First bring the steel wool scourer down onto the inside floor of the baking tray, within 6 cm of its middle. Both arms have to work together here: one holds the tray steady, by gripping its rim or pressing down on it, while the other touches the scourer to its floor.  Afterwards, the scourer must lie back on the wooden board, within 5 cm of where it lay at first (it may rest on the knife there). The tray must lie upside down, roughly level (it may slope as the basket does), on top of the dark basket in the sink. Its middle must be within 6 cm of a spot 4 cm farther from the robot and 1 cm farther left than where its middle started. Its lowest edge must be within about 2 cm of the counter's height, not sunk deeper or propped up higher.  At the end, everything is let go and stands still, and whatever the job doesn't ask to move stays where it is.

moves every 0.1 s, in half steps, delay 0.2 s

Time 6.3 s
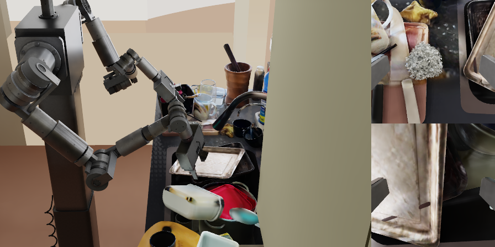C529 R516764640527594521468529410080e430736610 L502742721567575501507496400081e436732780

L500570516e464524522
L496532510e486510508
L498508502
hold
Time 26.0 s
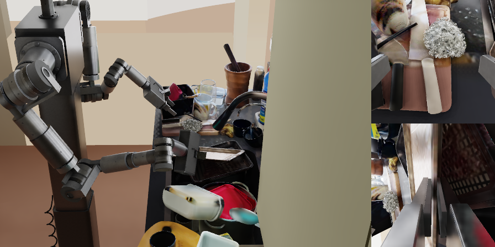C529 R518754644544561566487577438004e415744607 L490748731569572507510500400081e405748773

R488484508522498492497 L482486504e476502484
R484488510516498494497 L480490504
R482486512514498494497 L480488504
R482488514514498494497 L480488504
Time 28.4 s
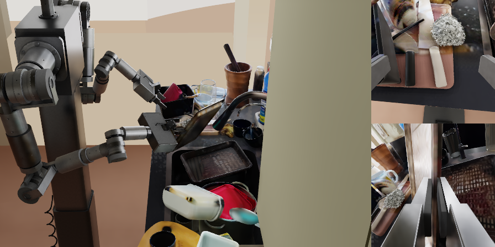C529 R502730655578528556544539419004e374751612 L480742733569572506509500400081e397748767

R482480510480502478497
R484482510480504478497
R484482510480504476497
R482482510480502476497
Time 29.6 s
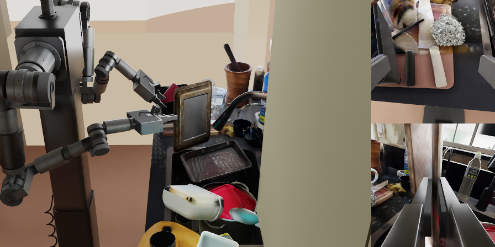C529 R494718660590507543543482412004e357749605 L480742733569572506509500400081e397748767

R492490506490500488497
R492490506492500490497
R494492504490502490497e490498502
R494492504492502490497
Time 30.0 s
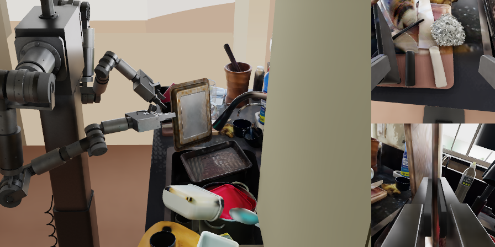C529 R492716661591502541540471413004e355749603 L480742733569572506509500400081e397748767

R494494504494500492497
R494494504494500492497
R496494502494502494497
R496494502494502494497
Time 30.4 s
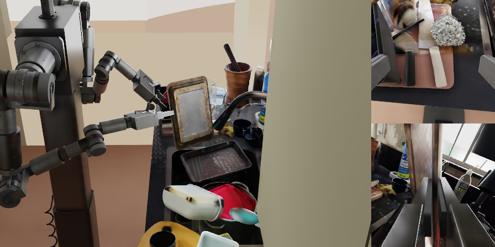C529 R491714661591498540537464414004e353749602 L480742733569572506509500400081e397748767

R496494502496500494497
R498496502496500496497
R498496502496500496497e494498506
R496496502496500496497
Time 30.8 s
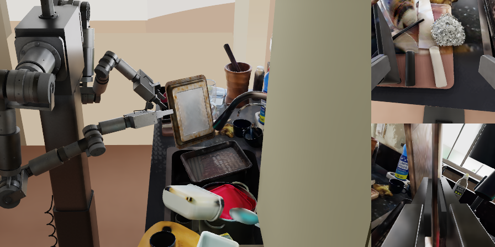C529 R490713662592496540535459416004e353749601 L480742733569572506509500400081e397748767

R498498500498502496497
R498496500496502496497
R496496502496500496497
R496494502498500494497
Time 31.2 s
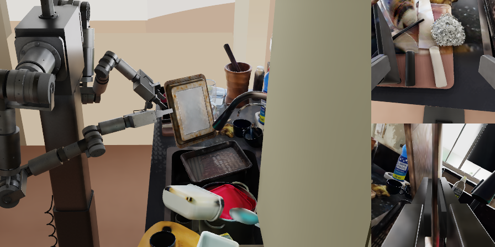C529 R490713662592494539533455417004e352749601 L480742733569572506509500400081e397748767

R498496502496500496497
R498496502496500496497
R496494502496500494497
R496496502496500496497
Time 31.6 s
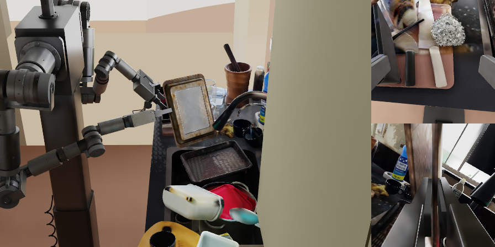C529 R489712662592492539531453418004e352748600 L480742733569572506509500400081e397748767

R498496502e496498508
hold
hold
hold
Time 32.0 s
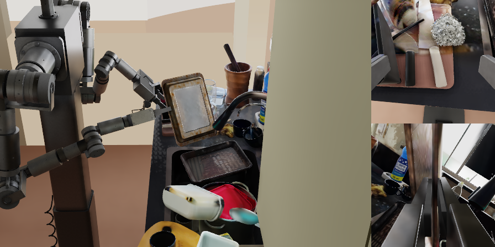C529 R489711663591491540530449419004e352749599 L480742733569572506509500400081e397748767

hold
R506508500490502496497
R512518502480504494497
R514522502478504496497
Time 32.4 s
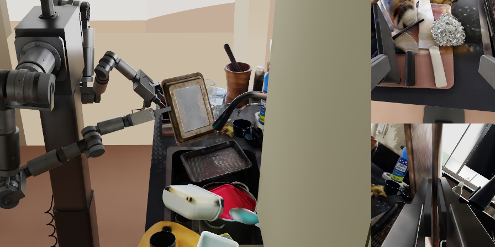C529 R489711663591491540529448420004e352749600 L480742733569572506509500400081e397748767

R514520504478502496497
R512520504480502494497
R512520504480504494497
R514522504478504496497
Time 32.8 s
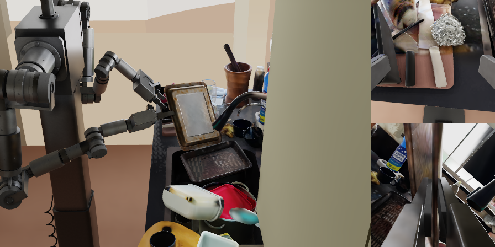C529 R492716663592494538525435428004e353749600 L480742733569572506509500400081e397748767

R514520504478502496497
R514520504480502494497
R514520504480504494497
R512522504478504496497
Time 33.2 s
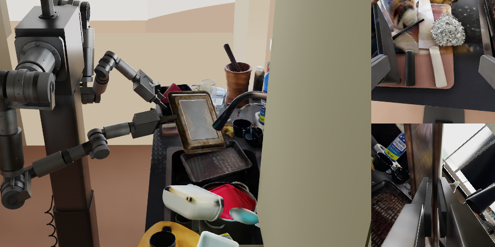C529 R494721664593496537521423440004e355750600 L480742733569572506509500400081e397748767

R512520504480502496497
R514520504482502496497
R514520504482504496497
R512520504482504496497
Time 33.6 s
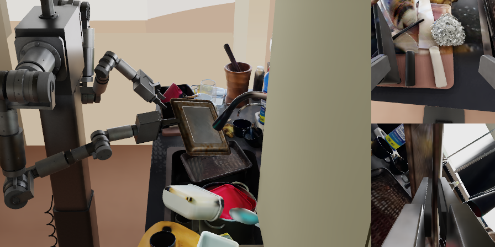C529 R497726664594499535517414453004e357750601 L480742733569572506509500400081e397748767

R512520504482502496497
R514522504484502496497
R514522504484502496497
R512520504484502496497
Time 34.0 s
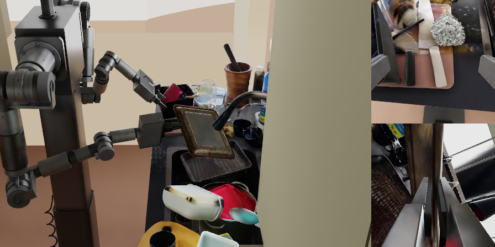C529 R500731665594501533513407465004e359750603 L480742733569572506509500400081e397748767

R512520504486502496497
R514520506486502498497
R514520504486502498497
R514520504486502496497
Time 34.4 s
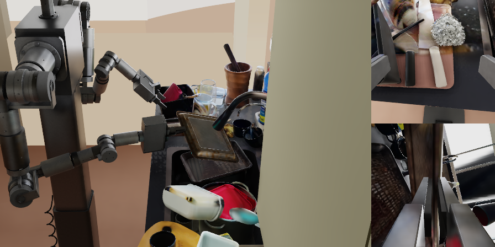C529 R503736665595502531510403476004e360750604 L480742733569572506509500400081e397748767

R514522504486502496497
R514520504486502496497
R514520504486502496497
R512520504488502498497
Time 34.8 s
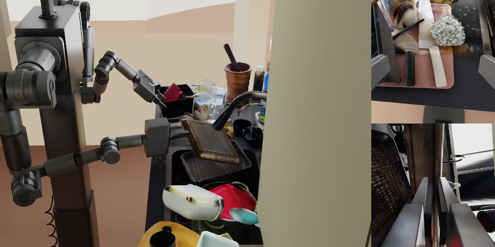C529 R506740666595502530507401487004e362751606 L480742733569572506509500400081e397748767

R512520504488502498497
R510520502490502498497
R508520502494500498497
R506522500
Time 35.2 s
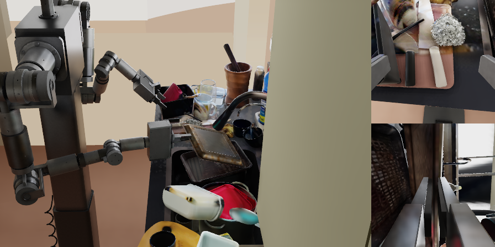C529 R508745667596503529505400496004e363751608 L480742733569572506509500400081e397748767

R504522500
R504522500
R504522500
R504512500498500506514
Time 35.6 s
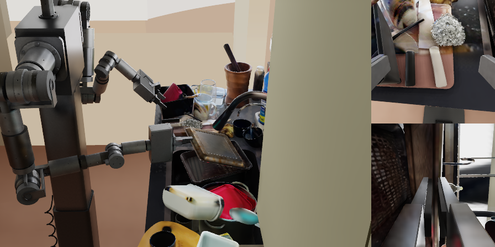C529 R509748668596502529502400498004e364751609 L480742733569572506509500400081e397748767

R504502500498500510513
R502506500498500512516
R502516500496500514512
R502522500494500518516
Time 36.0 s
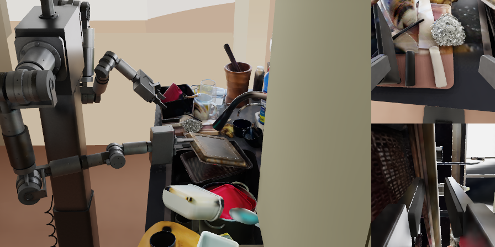C529 R510752667596508528509400499021e365751609 L480742733569572506509500400081e397748767

R504524500494500520513
R502512500496500510500
R504510500496498510513
R506524500496498518513
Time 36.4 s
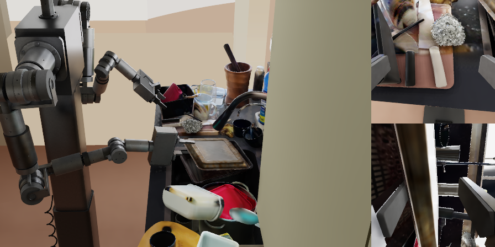C529 R510757667594522528522402504041e368751609 L480742733569572506509500400081e397748767

R508512500498500510500
R508512502496500510513
R508524502494500516513
R510514502496500512500
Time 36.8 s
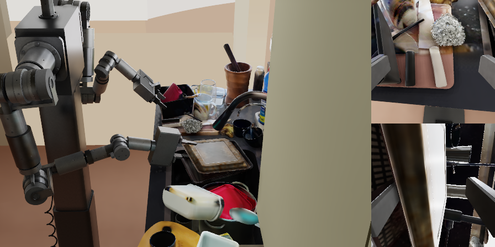C529 R511761667591532528531405506059e371751610 L480742733569572506509500400081e397748767

R512512504496500514512e536502502
R514518504496498520512e548500504
R514510504492498526500
R512506504490500532500
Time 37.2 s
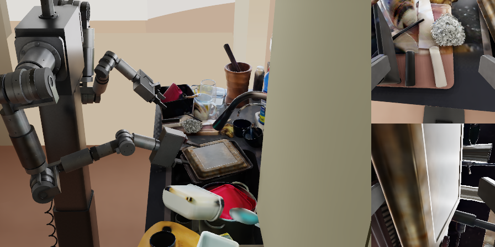C529 R513766667586544526543410510078e378751612 L480742733569572506509500400081e397748767

R508502506492498532500e578488525
R504500506492498530500e584486515
R496498498492500524500
R488496496494500520500
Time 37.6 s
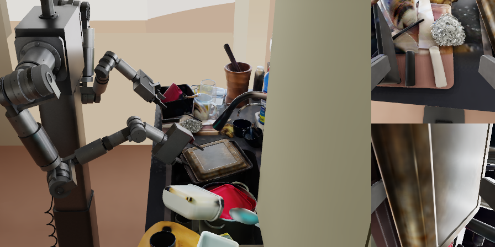C529 R513769668572566523564425516079e391749618 L480742733569572506509500400081e397748767

R482496498496498518500e540492496
R482494496496498516500e538494488
R488488492496498508500
R492478496
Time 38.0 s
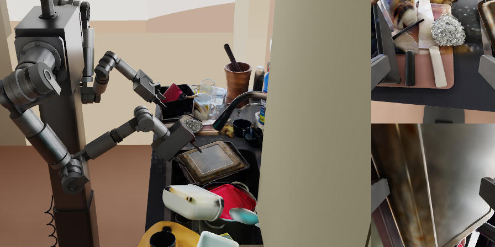C529 R509770667559578520576437519079e400747619 L480742733569572506509500400081e397748767

R490478496
R490478498e516500482
R490476498e520500478
R492476494
